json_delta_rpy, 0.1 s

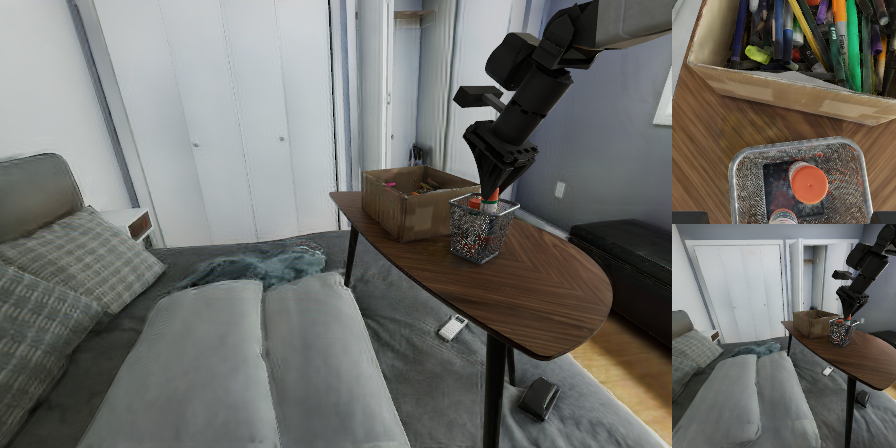R 466 56 138, 48 12 -87, 22 -97 -1, 24. Camera 42 482 316, 88 -28 -40, -31 -95 -2

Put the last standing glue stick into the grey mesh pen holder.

{"arm": {"position": {"x": -1.2, "y": -0.4, "z": -10.8}, "grip": 0.19}}
